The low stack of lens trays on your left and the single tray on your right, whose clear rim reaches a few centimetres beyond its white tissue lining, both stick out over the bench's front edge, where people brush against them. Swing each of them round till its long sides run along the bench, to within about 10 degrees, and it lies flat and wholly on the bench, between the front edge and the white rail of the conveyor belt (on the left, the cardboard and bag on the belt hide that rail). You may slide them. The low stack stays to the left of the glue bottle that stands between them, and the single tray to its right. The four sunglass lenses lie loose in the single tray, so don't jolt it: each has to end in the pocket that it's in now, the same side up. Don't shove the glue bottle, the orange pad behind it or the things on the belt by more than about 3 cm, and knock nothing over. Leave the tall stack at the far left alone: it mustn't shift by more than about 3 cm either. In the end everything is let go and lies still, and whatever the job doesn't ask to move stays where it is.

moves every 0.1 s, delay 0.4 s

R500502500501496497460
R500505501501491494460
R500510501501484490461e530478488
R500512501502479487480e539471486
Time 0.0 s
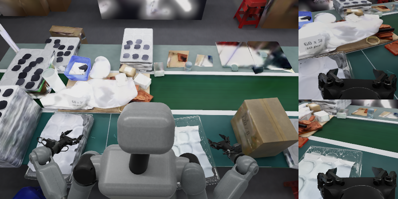C557 R609793369474559576595500533090e570772245 L382791376532559574591500460090e405769249

R500518498502475484491
R501518500503472481500
R501518501503471481500e547468503
R501517503503470481500e550462504
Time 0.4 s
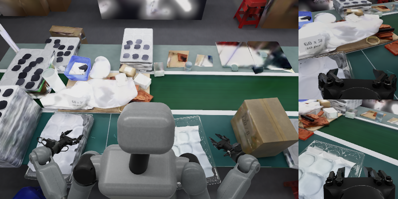C557 R609795370468559574587487548046e576768244 L382791376532559574591500460090e405769249

R500520499501470480500
R501519501502470480500
R501517502503470481500e537469516
R501516503504471481500e537465515
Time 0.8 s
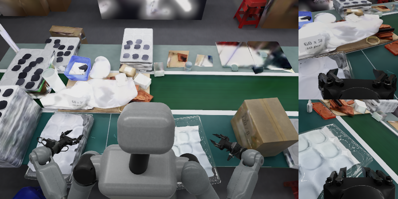C557 R608802370457565563554463576041e592758245 L382791376532559574591500460090e405769249

R501519499502470480500
R500518500503470480500
R500515504504470480500
R497523493500466478500e552379552
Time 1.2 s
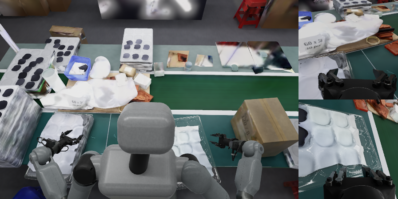C557 R608809370453575547504449586041e607746250 L382791376532559574591500460090e405769249

R490527491499461477500e534417555
R486529491500460477500e520454548
R487526492500465480500
R495520496502469481500
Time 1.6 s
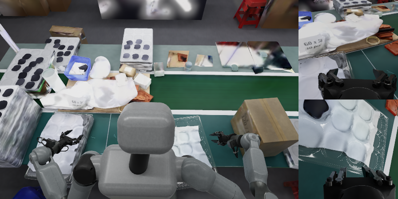C557 R611813373461584538460447575041e621723258 L382791376532559574591500460090e405769249

R495516501504470482500
R494516501504470482500
R494515499503474485500
R493513500502477487500
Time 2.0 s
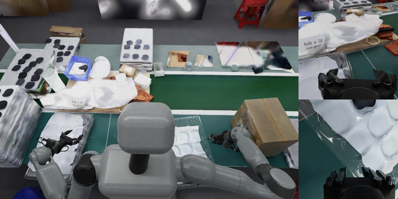C557 R611824370475594523414468540041e630704273 L382791376532559574591500460090e405769249

R495510499502483490500e502494512
R494508499502487493500
R497506496500493496500
R496503497
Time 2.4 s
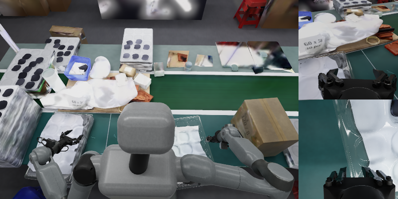C557 R611830371491597522400491500041e631704278 L382791376532559574591500460090e405769249

R498500500
hold
hold
hold
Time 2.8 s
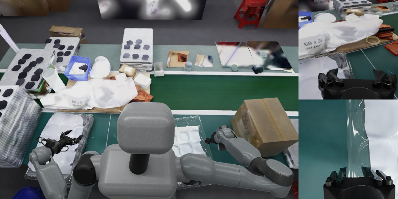C557 R610832371497597523401500485041e631702281 L382791376532559574591500460090e405769249

hold
R499502500
R499504500
R500506499
R501505499
R501505499
R501506499
R501506498
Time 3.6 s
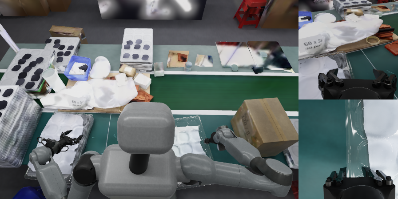C557 R609833371496597524401500485041e631702282 L382791376532559574591500460090e405769249

R501505498
R501505499
R501506499
R501506499
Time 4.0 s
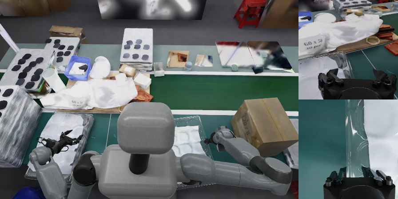C557 R609835371496597524401500485041e631703283 L382791376532559574591500460090e405769249

R500500500
R500500500
R500500500
R500499499
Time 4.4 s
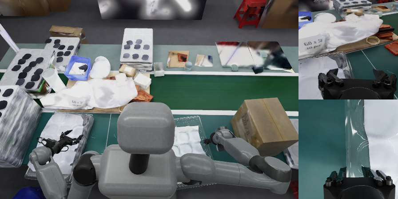C557 R609836371496597524401500485041e632703284 L382791376532559574591500460090e405769249

hold
R501500499501500500460
R501500499501500500460
R501501497500500500472
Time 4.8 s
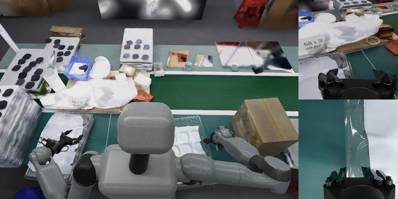C557 R609836372497597524401500485041e632703285 L382791376532559574591500460090e405769249

R500501498500500500492
R500500499500500500493
R500500499500500500493
R500500499500500500493
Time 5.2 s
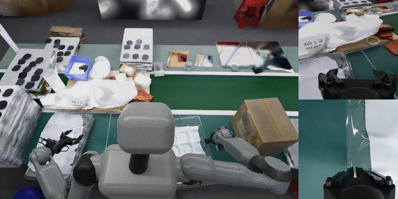C557 R609836372497597524401500485009e632703284 L382791376532559574591500460090e405769249

R500498500
R500495500
R500491501
R500489503
R500492504
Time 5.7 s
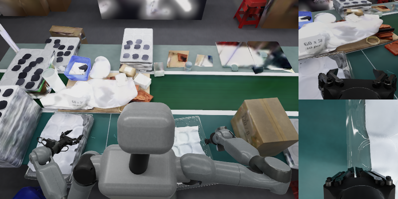C557 R609836371497597524401500485008e631703284 L382791376532559574591500460090e405769249

R500496503
R500498503
R500498503
R500499502
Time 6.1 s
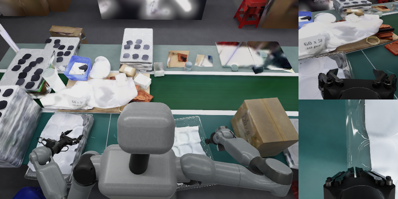C557 R609833371497597524401500485008e631702282 L382791376532559574591500460090e405769249

hold
hold
hold
R502499498500502500493
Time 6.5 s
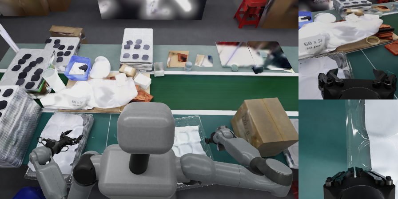C557 R609833371497597524401500485008e631702281 L382791376532559574591500460090e405769249

R503499495500504500493
R504500491500507500493 Le492491493
R505501488500509501493 Le491488491
R506501483500511501493 L500502498
R507500480500513500493
R505500476499516500493
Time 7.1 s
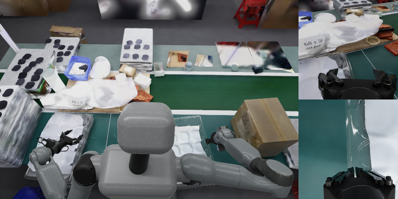C557 R610832370498597524401500489008e631702280 L382791376532559574592500460090e405769249

R505501474499517500493e496489486 Le492489492
R503501473500517500493e496488487 Le491488492
R503502470499518500493
R500501470499518500493
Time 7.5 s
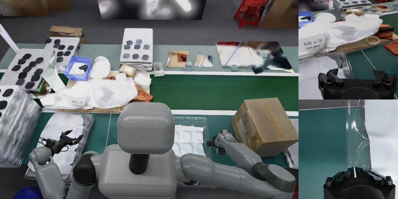C557 R612832364502597525400500506008e630701275 L382791376532559574591500459090e403766247

R499501472499518500493
R496501473499518501493
R495501475499518501493 Le494492495
R493500478499518500493 Le493491495
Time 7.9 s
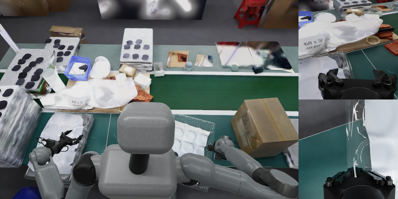C557 R614832355508597524405500532008e628697269 L382791375532559574591500460090e402764245

R492500479499518500493
R489501481500518501493
R489501483500518500493
R487501485499517500493 L493501504499499500460
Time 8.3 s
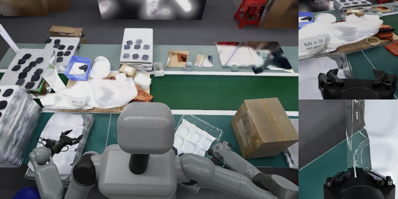C557 R613832345514597520417500556008e627696264 L382791376532559574592500460090e401763244

R484500488499517501493 L485503508499498501460
R483500493500517501493 L472505514498497501460e476493512
R482501496500516501493 L463508518497496501461e470490517
R481501500500516501493 L452510522495494502473
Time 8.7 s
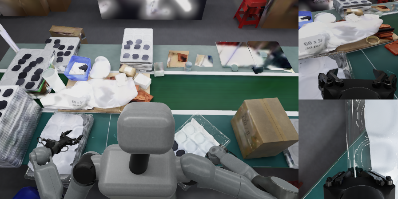C557 R611832338520597516436501577008e626697263 L382791376532560574592500460084e399762245

R481500503500517501493 L447512524495493502486
R480501508500516500493 L444511526495494502500
R480502511500515500493 L443513525494493501500
R480502515500513501493e507511541 L442512526495493502500
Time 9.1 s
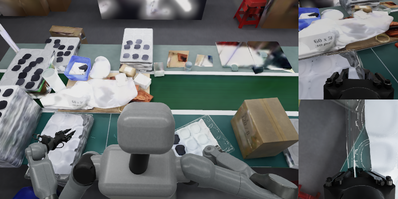C557 R606832335522597511456500590008e628699266 L372793381529562573593501463035e392760249

R483502517500512500493 L443513525495493502500
R483502521501509500493 L443513525495493502500e470478537
R495500515501506498493 L465508514497496501500e480482521
R486502519502508500493e483571473 L465509513496496501500
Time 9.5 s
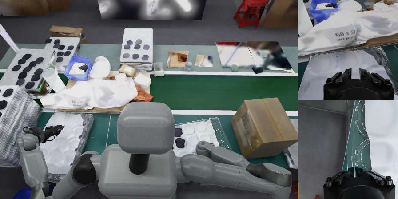C557 R598833337524597503484500599008e631705279 L347797392520569570596501472021e377756264

R482503521502508501493e483566482 L454512521495494501500
R482503521503508502493e484552491 L443509527495493503500
R490503514503505502493 L448511521495494502500
R496505505 L454511517496494501500
